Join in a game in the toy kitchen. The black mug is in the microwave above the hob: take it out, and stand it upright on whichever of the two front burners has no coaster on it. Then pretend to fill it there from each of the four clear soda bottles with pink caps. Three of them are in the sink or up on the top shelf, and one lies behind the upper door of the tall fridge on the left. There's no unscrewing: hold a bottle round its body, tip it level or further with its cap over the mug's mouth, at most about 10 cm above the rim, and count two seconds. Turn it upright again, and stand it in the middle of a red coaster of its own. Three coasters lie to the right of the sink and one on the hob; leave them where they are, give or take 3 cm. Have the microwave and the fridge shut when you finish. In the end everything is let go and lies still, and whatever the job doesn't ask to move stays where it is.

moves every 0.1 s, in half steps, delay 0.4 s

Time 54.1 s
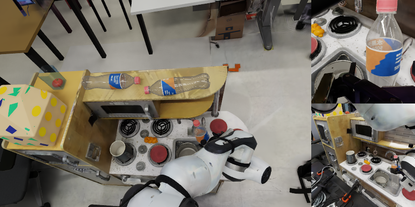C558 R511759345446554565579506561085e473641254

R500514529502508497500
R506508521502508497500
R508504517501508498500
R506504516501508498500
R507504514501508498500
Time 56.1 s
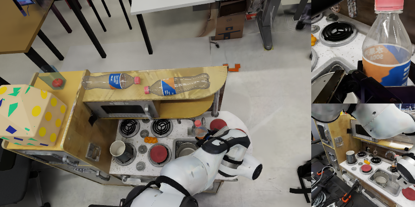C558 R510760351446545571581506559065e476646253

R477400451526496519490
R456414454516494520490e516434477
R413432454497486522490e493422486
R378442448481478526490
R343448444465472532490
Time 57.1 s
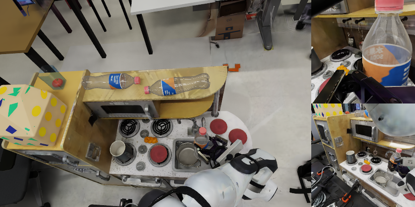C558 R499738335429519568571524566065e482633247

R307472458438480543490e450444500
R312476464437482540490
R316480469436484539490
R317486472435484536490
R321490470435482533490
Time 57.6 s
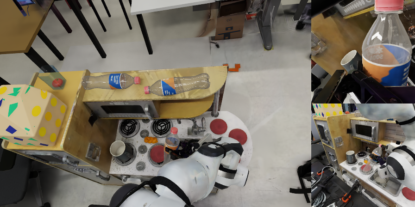C558 R463736331414519547548564560065e471626251

R325492467433480532490
R336494458432474529490
R345500452435468526490
R363504445438464524490e470526516
R381504445442462522490e477538516
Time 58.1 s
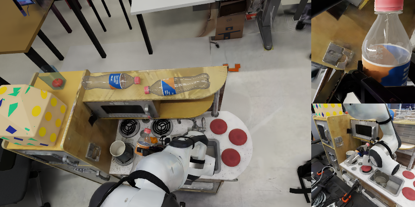C558 R428736330406513532524592532065e462625255

R407502448452464518490
R428500450460466517490
R452498456470470513490
R466496461476474511490
R481492471486482507490
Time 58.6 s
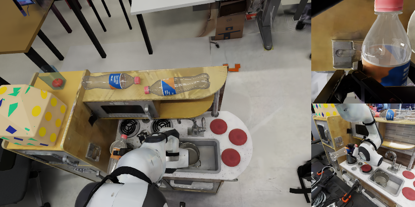C558 R400738323401507511507600497065e454629258

R492490476494486506490
R498486477497490505490
R500486478498490503490
R500484478498490503490
R500486478499490504490
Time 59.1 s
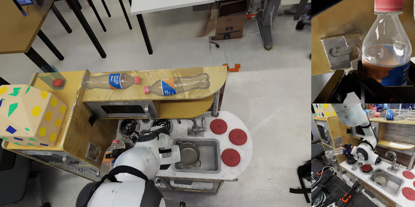C558 R393739320400504500504599483065e452634259

R502488482499492504490
R503492488
R504496493
R506500499
hold
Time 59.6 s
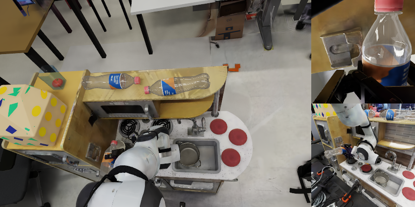C558 R393738318400502497503598483065e452634260

hold
hold
hold
hold
hold
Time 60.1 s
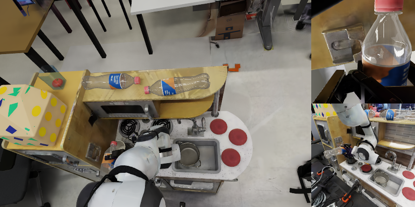C558 R393737317400502495502598483065e452634259

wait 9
R522496510503510495490
R544494520507520493490
R591490537516538487490
R628484549523554479490
R659478550532562473490
R672472545536564471490
R675470537538560468490
R672474530540556464490
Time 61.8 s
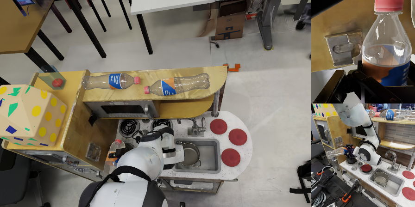C558 R402739323400505507504599486065e455632258

R668482523541550460490
R666488517542544458490
R668492511542538456490e545456461
R672496509542536456490e552468462
R674498505543530454490
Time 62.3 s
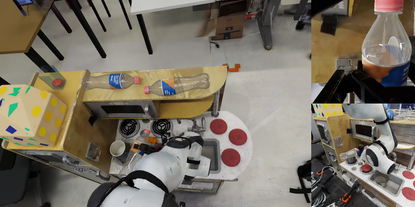C558 R437736333411515543519598506065e465623253

R676498502544528452490
R678502500545522451490
R678506503544520448490
R677512512545518446490
R677518519545518446490
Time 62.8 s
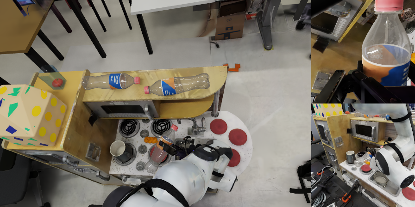C558 R470736335426521564545586524065e474620247

R663520536543518447490
R650520549539520449490
R622518559533520454490e534552496
R599516564528520458490e526546498
R578512564523520465490
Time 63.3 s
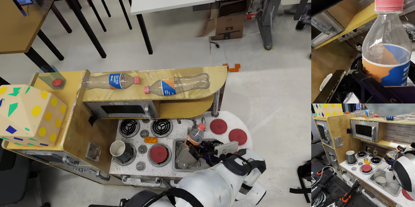C558 R503735336441522578572559538065e483623244

R566510563520520470490
R558508560518520473490
R555508558517520475490
R551506558516520477490
R549506559513520477490
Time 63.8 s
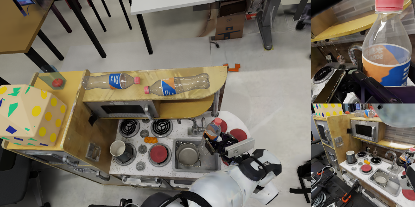C558 R520735346454519587586534538065e487630243

R545508559512520479490
R542508559512520479490
R537508560511522481490
R534508564509522479490
R532512564508522481490
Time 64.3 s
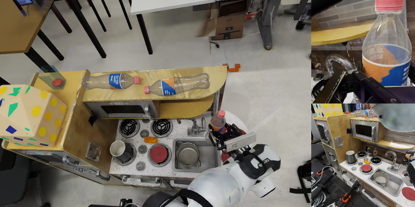C558 R528733356464516592592519533065e488635245

R529516565508520481490
R527532557507518483490
R526546548506518484490
R523558534503514488490
R520562521501512491490
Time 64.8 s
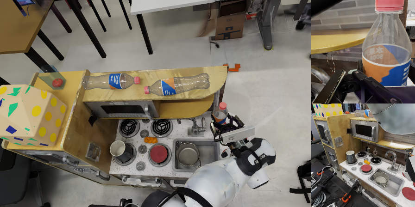C558 R532732367474512596597508525065e487640246

R518548512500510493490
R519532508499510494490
R519518508499510494490
R518510505499510494490
R517508504499510494490
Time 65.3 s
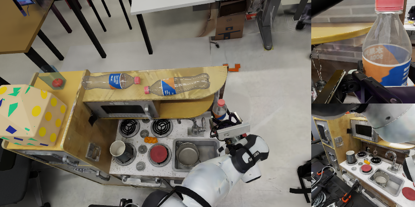C558 R533739373479510597598503521065e486648248

R516510501498508496490
R512510501499506497490
R507508500
R504506501
hold
